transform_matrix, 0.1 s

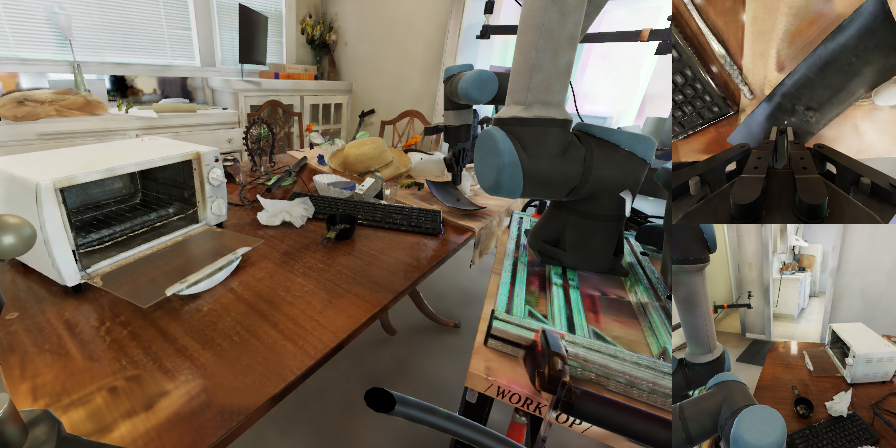R 201 -345 104, -16 1 -99, -42 -90 6, 8. Camera 287 674 374, 23 -88 -41, -96 -28 4
matrix: 0.892 -0.422 -0.162 0.201 -0.426 -0.905 0.012 -0.345 -0.151 0.058 -0.987 0.104; gripper: 0.008

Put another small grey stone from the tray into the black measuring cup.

matrix: 0.898 -0.411 -0.158 0.209 -0.415 -0.910 0.009 -0.344 -0.148 0.058 -0.987 0.103; gripper: 0.000
